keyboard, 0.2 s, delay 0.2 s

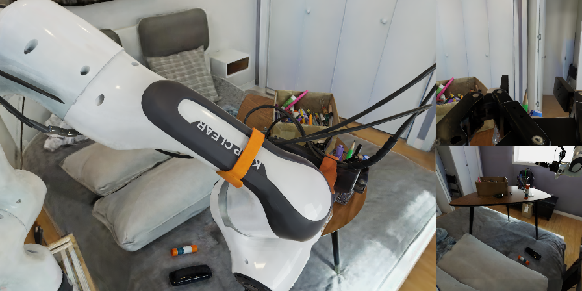R 249 356 489, 60 -13 79, 80 2 -60, 50. Camera 575, -1 58 81, 100 2 0

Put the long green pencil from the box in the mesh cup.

> x1
